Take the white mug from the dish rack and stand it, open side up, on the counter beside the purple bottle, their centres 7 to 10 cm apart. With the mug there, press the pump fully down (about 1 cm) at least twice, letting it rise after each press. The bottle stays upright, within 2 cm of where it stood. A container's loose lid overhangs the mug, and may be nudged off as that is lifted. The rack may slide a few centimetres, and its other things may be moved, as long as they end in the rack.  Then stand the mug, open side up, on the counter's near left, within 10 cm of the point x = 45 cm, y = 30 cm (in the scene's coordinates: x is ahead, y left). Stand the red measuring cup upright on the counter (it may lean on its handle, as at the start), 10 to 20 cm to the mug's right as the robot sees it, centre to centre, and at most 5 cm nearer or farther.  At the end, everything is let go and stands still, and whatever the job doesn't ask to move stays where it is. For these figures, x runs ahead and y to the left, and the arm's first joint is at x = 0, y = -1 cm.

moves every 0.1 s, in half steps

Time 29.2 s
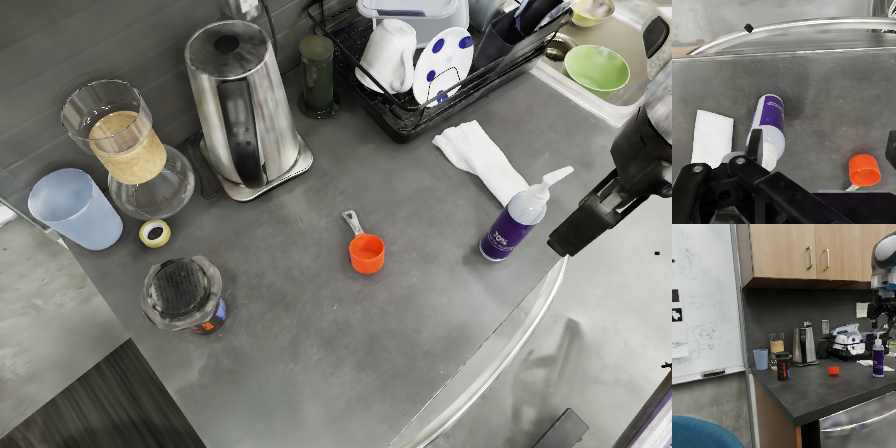C562 R565602301499600500422499438089e643519210

R497484516502506501460
R492470533503512503460
R481448572507522504460
R472434608510530503460
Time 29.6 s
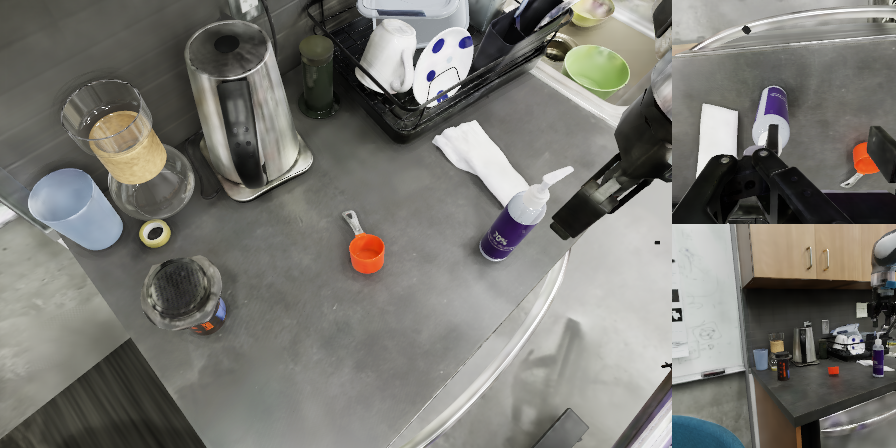C562 R564598305497600502418499442063e642518212

R462442637511532506460
R456460652510530507469
R449496664506526513479
R445524671505522516488
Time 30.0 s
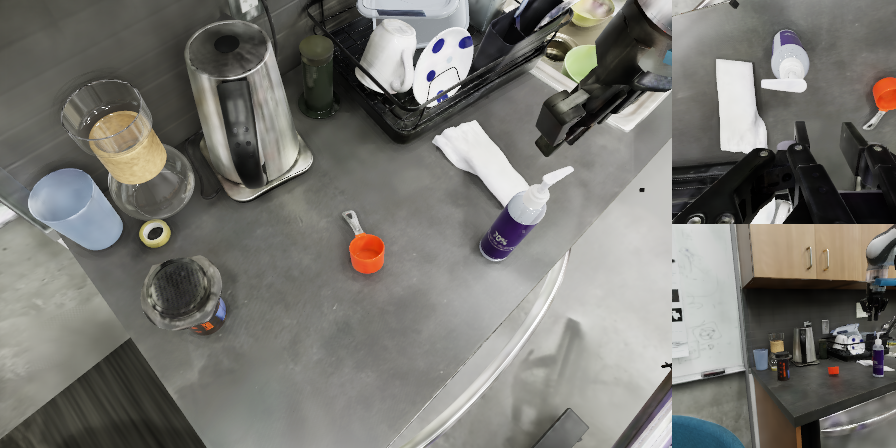C562 R559593325491599509412496453029e633515221

R440548674503520522500
R436560673502516528500
R436560675503512530500
R437556677505512531500
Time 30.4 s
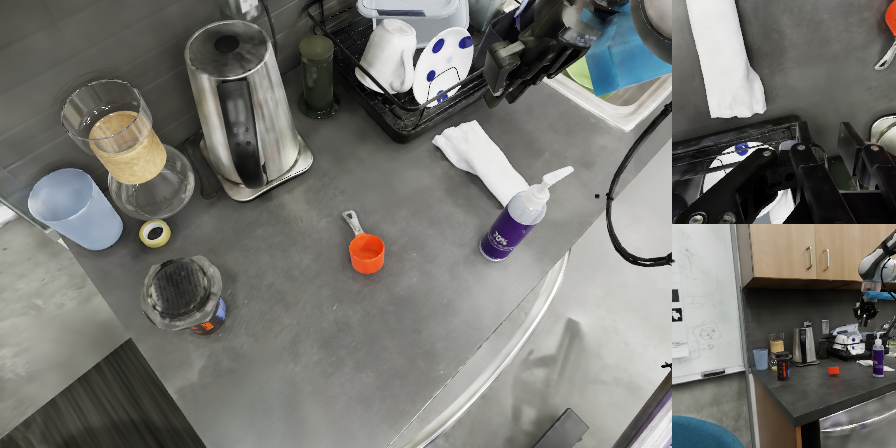C562 R551602348478597512409484462028e622514238

R438548682507512530500
R435544683508512528500
R435544670507512525500
R434544655507510523500
